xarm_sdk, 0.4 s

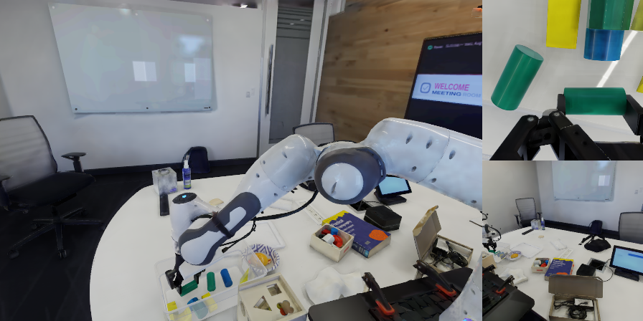R 450 576 31, -1 1 -100, -40 92 1, 60. Camera -165 592 720, 89 -28 -36, -28 -96 3
arm.set_servo_cartesian([450.0, 576.3, 31.0, 179.6, -0.1, -156.5])
arm.set_gripper_position(581)

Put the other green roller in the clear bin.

arm.set_servo_cartesian([449.8, 574.0, 33.5, 179.2, -0.5, -156.6])
arm.set_gripper_position(696)
